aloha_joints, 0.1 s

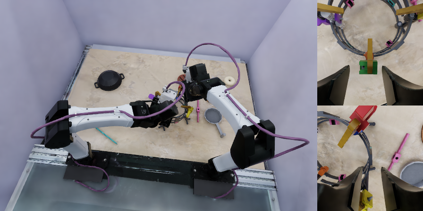R joints 24 88 70 -41 1 2, 329 -160 144, 47 18 -86, 37 -93 0, 32. L joints -69 95 73 -34 -30 -36, 215 -39 148, 65 -26 -72, -37 -93 0, 57. Camera -118 -37 864, 47 3 -88, 10 -99 2
[-1.205, 1.654, 1.274, -0.596, -0.530, -0.632, 0.65, 0.420, 1.533, 1.217, -0.709, 0.021, 0.032, 0.37]

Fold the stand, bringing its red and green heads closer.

[-1.197, 1.673, 1.239, -0.518, -0.524, -0.607, 0.65, 0.419, 1.578, 1.177, -0.633, 0.009, 0.027, 0.38]
